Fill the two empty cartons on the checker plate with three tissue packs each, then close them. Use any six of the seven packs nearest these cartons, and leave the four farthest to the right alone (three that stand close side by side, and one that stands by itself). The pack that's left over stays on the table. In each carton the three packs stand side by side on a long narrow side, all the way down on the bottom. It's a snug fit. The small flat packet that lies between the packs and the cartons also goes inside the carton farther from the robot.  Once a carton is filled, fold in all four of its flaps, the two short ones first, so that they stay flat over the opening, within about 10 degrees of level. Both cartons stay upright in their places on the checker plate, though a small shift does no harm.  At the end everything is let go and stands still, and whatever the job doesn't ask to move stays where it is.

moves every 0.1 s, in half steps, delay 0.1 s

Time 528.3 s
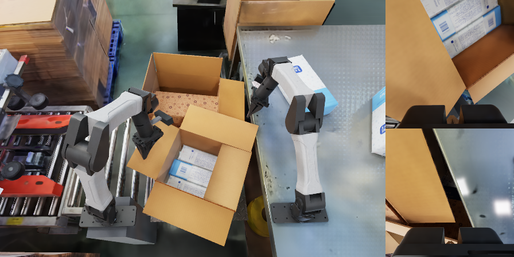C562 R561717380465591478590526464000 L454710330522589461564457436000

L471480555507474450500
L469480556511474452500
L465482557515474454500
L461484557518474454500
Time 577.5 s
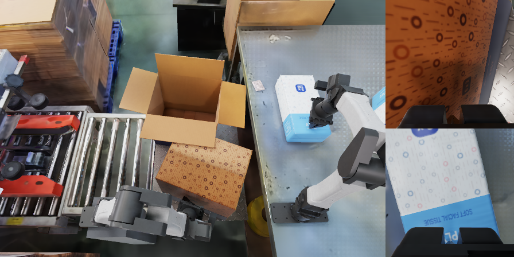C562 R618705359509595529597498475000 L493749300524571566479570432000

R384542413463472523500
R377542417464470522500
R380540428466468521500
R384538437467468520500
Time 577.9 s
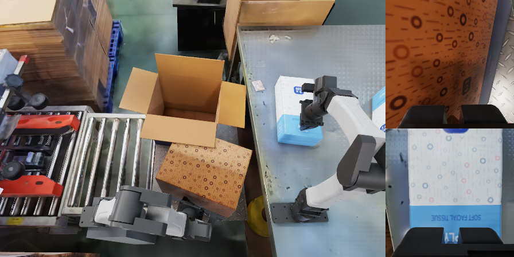C562 R608705357506595529599498487000 L493749300524571566479570432000

R386538446469468519500
R388538452470468517500
R389538459472468516500
R390536468473468518500
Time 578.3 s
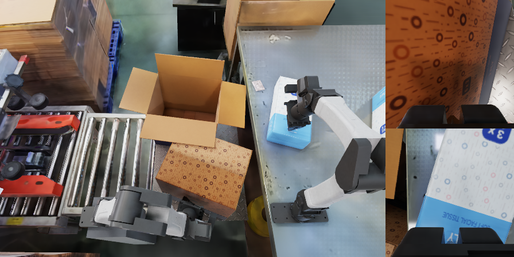C562 R594705357501596530600497505000 L493749300524571566479570432000

R392536477474470515500
R394536485475470514500
R394536493477472513500
R396538499478472511500
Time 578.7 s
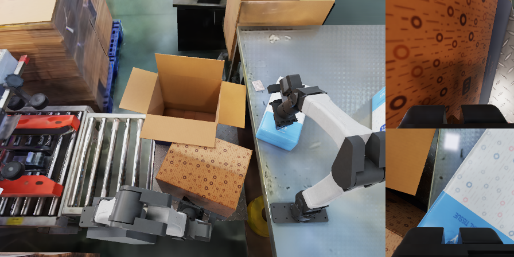C562 R584705358498596529598497518000 L493749300524571566479570432000

R398538505480474510500
R400540508483476510500
R429540499482484509500
R458540487480492507500
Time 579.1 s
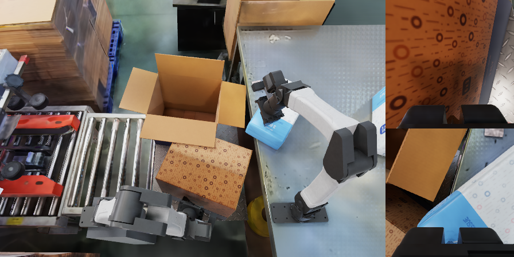C562 R572705363494596528595497531000 L493749300524571566479570432000

R485536474478496501500
R499532468478498497500
R500522470480498497500
R502512473482498496500
R503500470482498496500
R503490470483498498500
R499462476486498498500
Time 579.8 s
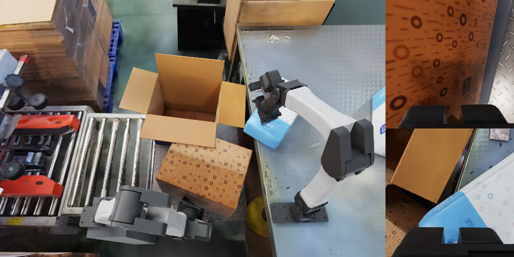C562 R572705363494596527595497531000 L493749300524571566479570432000

R498438484489498498500
R496444488490500500500
R496464491493498500500
R497490482490498500500
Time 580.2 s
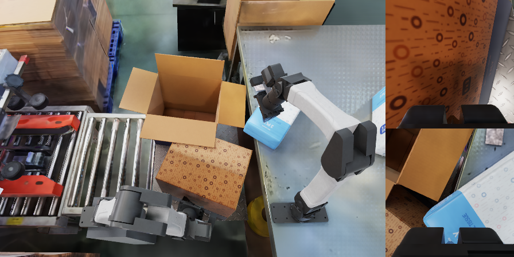C562 R572698363494596527595497531000 L493749300524571566479570432000

R500498480489498498500
R496496485490498500500
R496496488493498500500
R494496492
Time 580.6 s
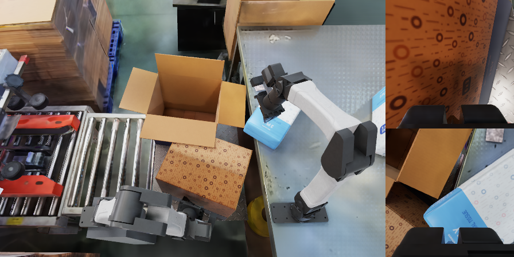C562 R572697361495597524595497531000 L493749300524571566479570432000

R493498498
R493500500
R494500502
R496502501
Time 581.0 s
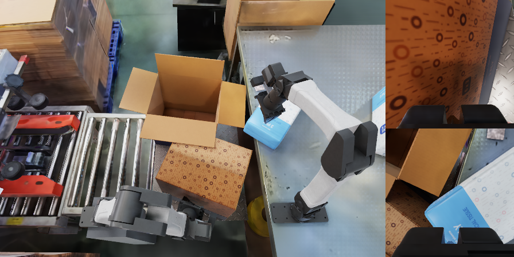C562 R572697361494597523595498531000 L493749300524571566479570432000

R497504500
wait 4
L502498506
L501496512504500499500
L502492516506498498500
L503488520509498498500
R506500531505502496500 L503486523512498499500
R510498560511502492500 L502484526513498498500
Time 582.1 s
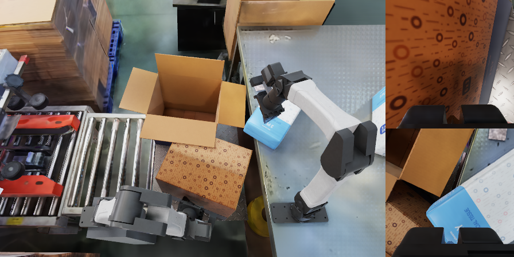C562 R571697361494597522595498532000 L493749300524571566478570432000

R512494582517502490500 L502484526513496498500
R521486597525504486500 L503484528513496498500
R528482607529504485500 L503482530513496498500
R531480604531504484500 L503480533515496496500
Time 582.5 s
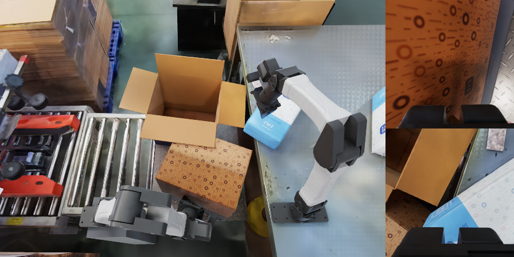C562 R570698369497597525595495532000 L493749301524570567478571433000

R538482609530506483500 L503478538516494498500
R543482610530508480500 L504478542518494497500
R541482604530508483500 L504476545518494497500
R546482603530508480500 L505476546518494497500
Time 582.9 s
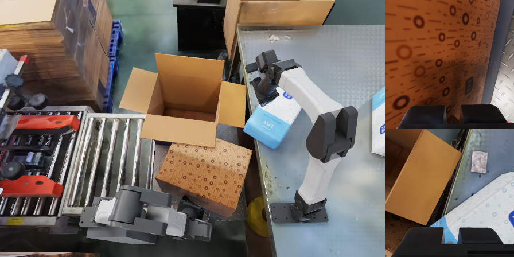C562 R572698383503594534594486530000 L493749301524570567478571434000

R548480607530508480500 L506476551518494497500
R545478599528508481500 L506476551518494494500
R549480601530510480500 L508476554518492494500
R553480600529512478500 L508476554517492492500
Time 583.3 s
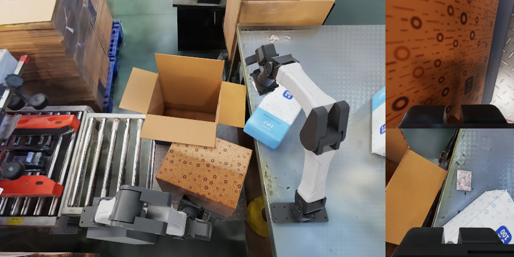C562 R576699396510589544593476527000 L493749302523570567476571434000

R550480590527510482500 L510476553518492491500
R556478593528512481500 L510478550517490490500
R561478594529512478500 L509478548517490490500
R554476585526512481500 L511478547517490490500
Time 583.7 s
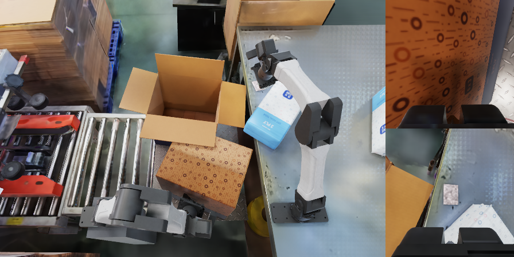C562 R580699407517585550592469522000 L493748303523570568475571434000

R558478587527514479500 L511484537513492490500
R564480587527514477500 L509490528508494491500
R556480573523514480500 L509490528507494490500
R564480574524516479500 L509496518503494490500
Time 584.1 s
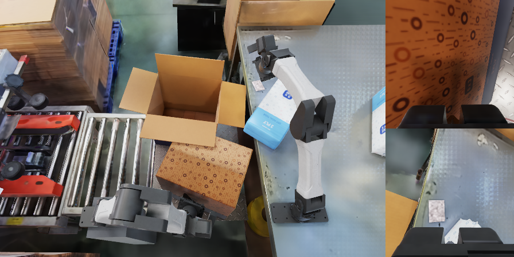C562 R585699418525578557590460516000 L493748303523570568475571434000

R568480576526518478500 L507502510500496493500
R560508562519518476500 L504506502497496492500
R549540541509518476500 L499508496495494494500
R537538519503516480500 L499508496495494494500
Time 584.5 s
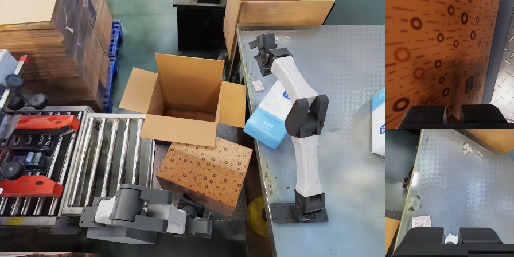C562 R590701427534571561587452507000 L493749303523570568476571434000

R530548513500516483500 L499508478495496494500
R525550513501516482500 L497508462495500496500
R524528515504514485500 L496506465
R522510509507512490500 L492486456498496497500
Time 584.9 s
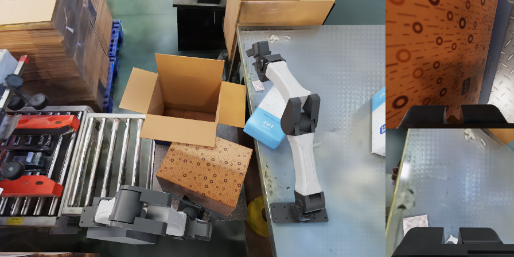C562 R593714427543571555583445506000 L494749298526570566477571433000

R521488504510510493500 L487464452498490494500
R522476503512510496500 L485450446500488493500
R525476496510510497500 L489424456500490493500
R528466497512512496500 L491410469501492494500
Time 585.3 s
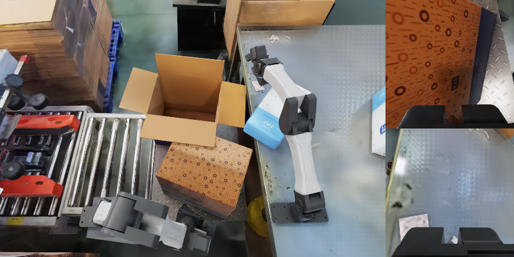C562 R594718427545572553582443507000 L493746291526571565479570432000

R530454497514512499500 L488404481503494498500
R540442493515516496500 L484402489504496502500
R551440484509518496500 L481400494505496504500
R562442476505520494500 L478402501506496505500
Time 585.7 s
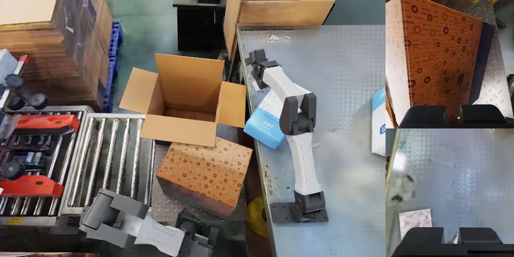C562 R595721424546573551582443507000 L494731285528571564482570430000

R565444473505522494500 L478400517508492504500
R565444470504522495500 L474402532508488504500
R561444471504520495500 L474406542511486504500
R560446467501520494500 L476418564512478503500
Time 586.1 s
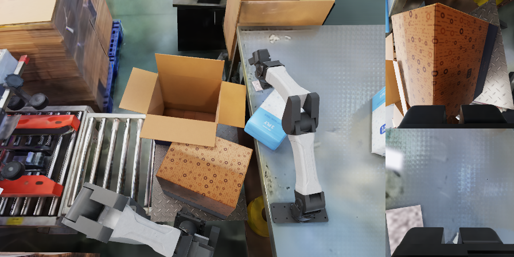C562 R599721423549573548582442505000 L493720285527571565483570430000

R564446462499522496500 L476428584515470504500
R565446460499524496500 L478440590515468504500
R570446457498524497500 L477448593515466504500
R571448454498526497500 L478456594516466501500
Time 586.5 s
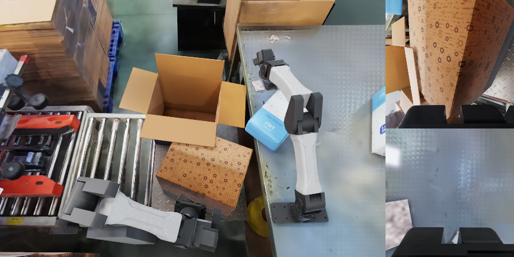C562 R603721420551574544582443502000 L492712296516569570492572431000

R566448455498524497500 L481462587513468500500
R563448454498524497500 L476470591514468502500
R562450453498524497500 L473474591514468505500
R559450455499522496500 L474480585514470505500
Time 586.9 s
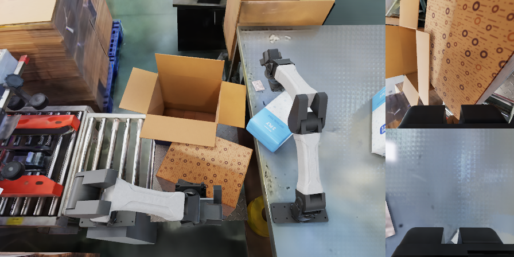C562 R610720416553576537583444498000 L489707311503566575507575434000

R559450452499522496500 L470486586512470509500
R561450451498522497500 L465490587511470512500
R558450454498522497500 L464492582511470512500
R558450451498522497500 L458492584510470513500
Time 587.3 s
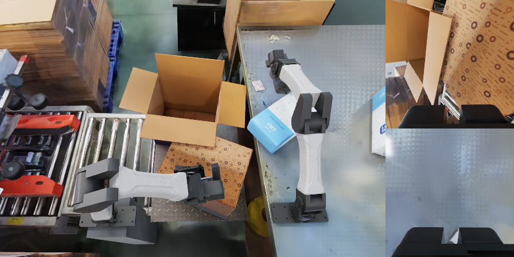C562 R614720412555578531583444495000 L486707322491564576517576438000

R557450449499522498500 L453494583508470511500
R554450452500522497500 L452496579508472511500
R557450447499524498500 L454496575500472503500
R558450444499524498500 L463498571493474490500
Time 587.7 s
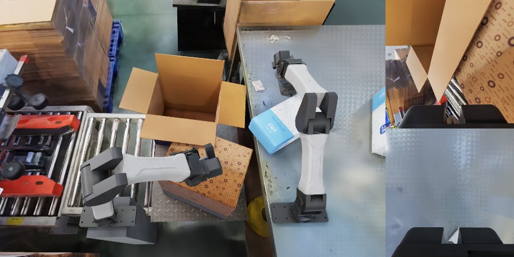C562 R619720407556579525583444491000 L479707334476563574527578443000

R555450446498522497500 L468498570487474480500
R550452450500520497500 L472502569482474473500
R533454465500514497500 L480502566480474467500
R519458478501508494500 L484498565481474462500
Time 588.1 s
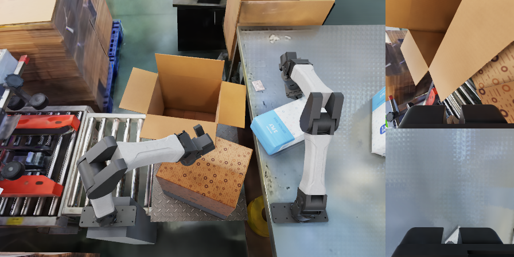C562 R624719402557580518582444487000 L472707344468569565541572444000

R506456505508504497500 L484500565480476460500
R498452527514502499500 L483502563481476462500
R509434531519502508500 L483502563479476463500
R515428526522500519500 L486506564479476463500
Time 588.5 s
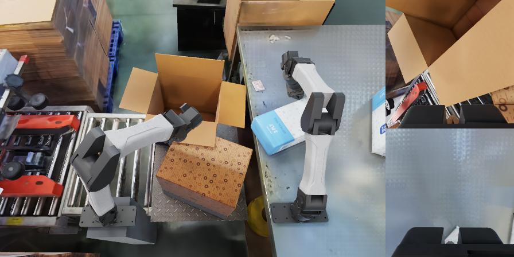C562 R625716403557580520582445486000 L467706355471579554563558448000

R520432513519500528500 L480514560476478465500
R526426505518498534500 L474520552471478469500
R533402507525498536500 L471522547469478469500
R531382514529496535500 L469520546469476469500
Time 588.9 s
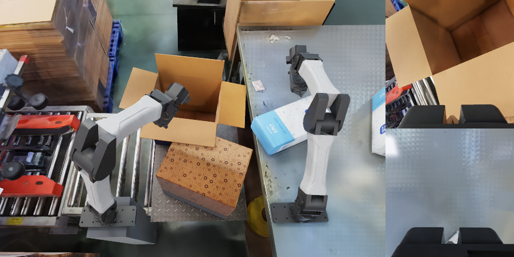C562 R626714406546585524589457483000 L463705367480587545580541456000

R524374515532494536500 L469518541469476469500
R516376515532492536500 L467518540469474469500
R507404502522492526500 L482528536469474469500
R502428493514494515500 L498538534469474469500
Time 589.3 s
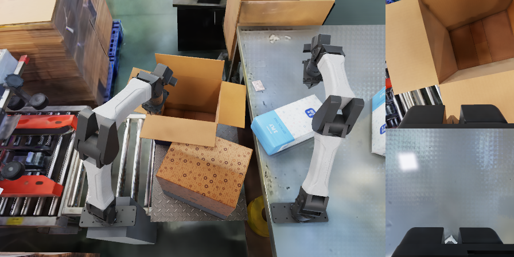C562 R631701410529588537595478479000 L457706380491594533592521467000

R498446487508496507500 L506536511473482478500
R500452487505498504500 L509536506474482479500
R503450490507498502500 L506530505476482481500
R506448491507498500500 L503528518477480480500
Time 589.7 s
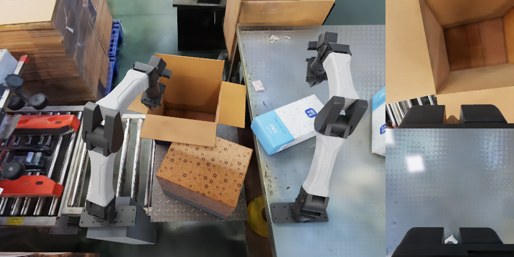C562 R630701409526589537596481480000 L459709385498597525596509472000

R506452495509500498500 L494524509482484486500
R506458498509500498500 L491524502482484489500
R506474501506500498500 L495522496480486490500
R506494501 L498522504484486489500
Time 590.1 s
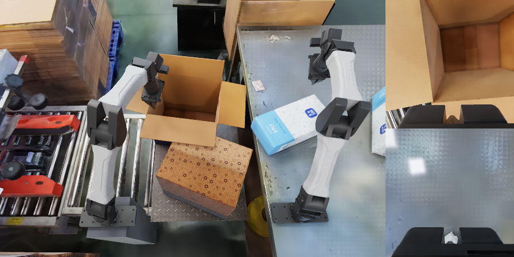C562 R630693408525588541596481480000 L460711389504598520598500479000

R504510499 L495524504484488489500
R506516498 L490524500483486490500
R504514499 L491524504484486492500
R502514499 L492522503484488492500
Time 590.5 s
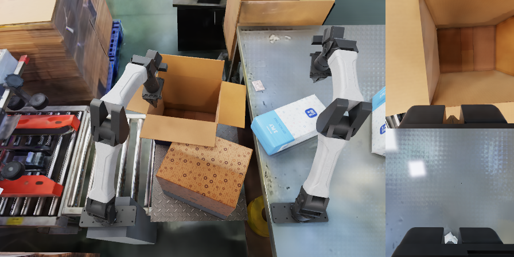C562 R630693408526587542596481480000 L461713392508598518598495483000

R500514500 L491520494486490495500
R498514501 L490518490488492497500
R498514501 L489516486487494500500
R498512501 L488516487489494498500
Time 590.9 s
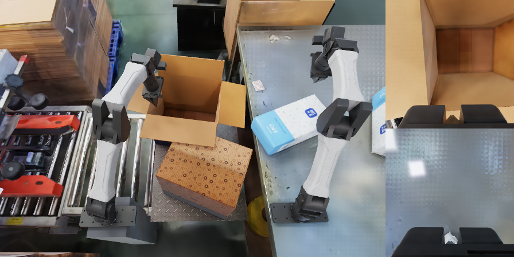C562 R631693408526587541596481480000 L461713393510598517599493485000

R498512501 L489516488489494498500
R498512501 L488516491490494500500
R498512501 L488516491490496500500
R498512501 L491512494493496500500
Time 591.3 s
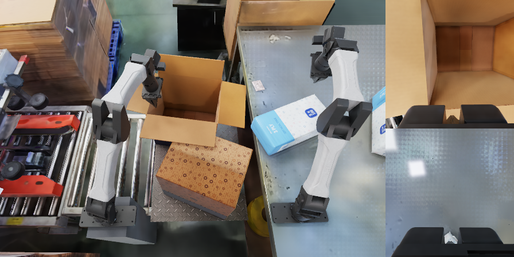C562 R631693408526587541596481480000 L460715392510599513599492487000

R498510501 L496504498
R498506501 L501496502
L505494504
L502496503
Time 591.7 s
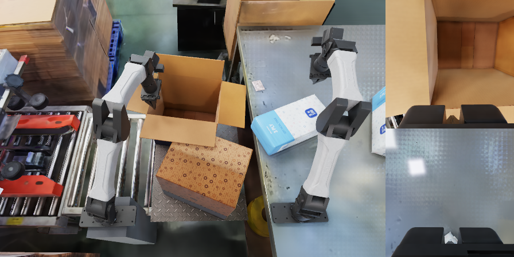C562 R631695408525588540596481480000 L459715392510599511599492488000

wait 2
L504530505497502500500
L505558506494504499500
L505558506494504499500
L504566505493504500500
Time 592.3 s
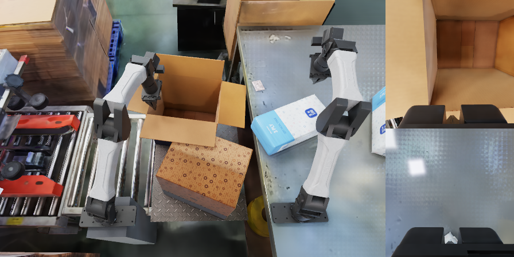C562 R631694408525588540596481480000 L460720391509599507599492488000

L502566503496504501500
L502552506497504500500
L502540503
L502528493497504500500
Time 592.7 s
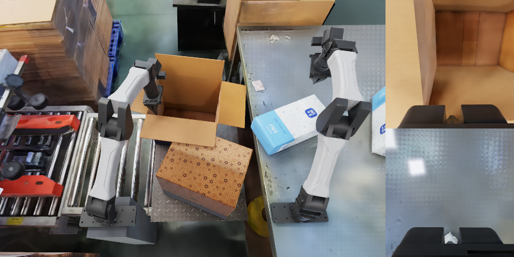C562 R631694408525588540596481480000 L460726390509600503599492489000

L500520487497504500500
L499516476496504501500
L498514464
L497504457
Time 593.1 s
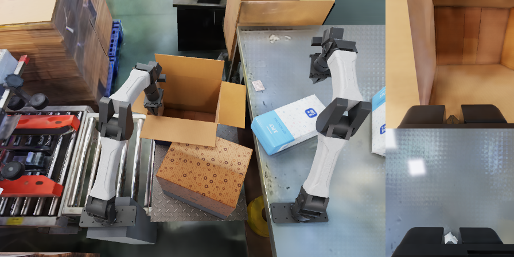C562 R631694408525588540596481480000 L459730388509600500599491489000

L495496456
L492496456
L491496454
L491492459500502503500
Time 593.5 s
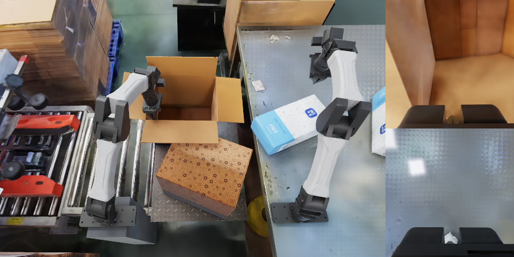C562 R631694408525588540596481480000 L458731383510600500599490489000

L491490462
L491490474
L491490484499504506500
L496478508506502505500
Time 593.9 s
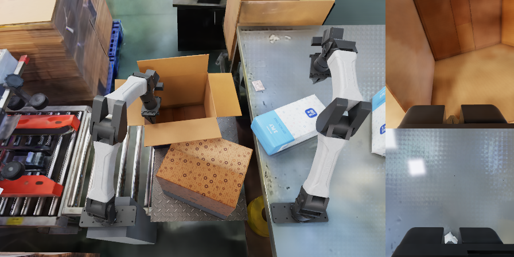C562 R631694408525588540596481480000 L458731379510600499599490490000

L498470527512502503500
L501444532520500503500
L502424526524500502500
R508504491497490502500 L496408501527500502500
